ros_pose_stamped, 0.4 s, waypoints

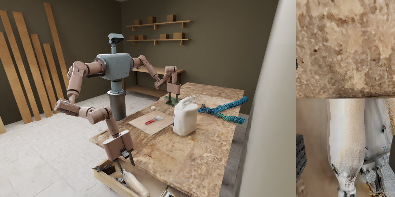R 613 -548 34, 34 2 -94, -28 -95 -12, 64. L 454 352 105, 0 0 -100, 97 -23 0, 82. Camera 1063 -1011 662, -53 78 -34, 83 56 0
right_pose: {position: {x: 0.6127, y: -0.5484, z: 0.0343}, orientation: {x: -0.973, y: 0.149, z: -0.172, w: 0.034}}
right_gripper: {position: 0.0639}
left_pose: {position: {x: 0.4539, y: 0.3522, z: 0.1051}, orientation: {x: -0.785, y: -0.620, z: 0.000, w: 0.000}}
left_gripper: {position: 0.0817}

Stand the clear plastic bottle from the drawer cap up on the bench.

right_pose: {position: {x: 0.6242, y: -0.5469, z: 0.0365}, orientation: {x: -0.974, y: 0.143, z: -0.173, w: 0.026}}
right_gripper: {position: 0.0644}
left_pose: {position: {x: 0.4538, y: 0.3523, z: 0.1050}, orientation: {x: -0.785, y: -0.620, z: 0.001, w: 0.001}}
